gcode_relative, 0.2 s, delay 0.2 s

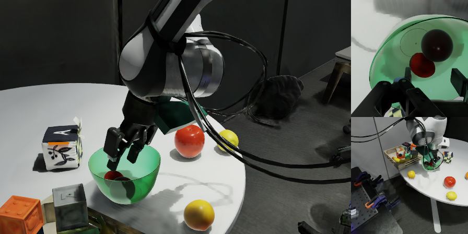R 661 -75 79, 31 16 -94, 11 97 21, 60. Camera 197 559 576, 42 -79 -45, -88 -47 0

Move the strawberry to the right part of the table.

G91 G1 X2.5 Y1.0 Z-9.8 A-0.2 B0.2 C0.1 S59.3
